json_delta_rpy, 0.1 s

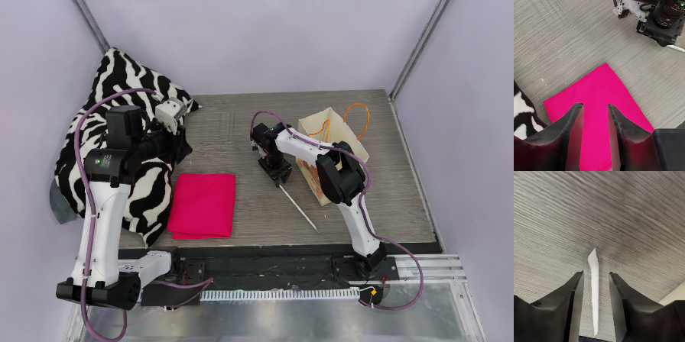R 313 -51 27, 1 0 -100, 57 -82 0, 24. L 265 215 339, 68 -49 -55, -58 -82 1, 23. Camera -170 9 952, 50 2 -87, -1 -100 -3

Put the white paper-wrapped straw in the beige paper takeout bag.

{"right": {"position": {"x": -0.3, "y": 0.1, "z": -1.2}}, "left": {"grip": 0.27}}
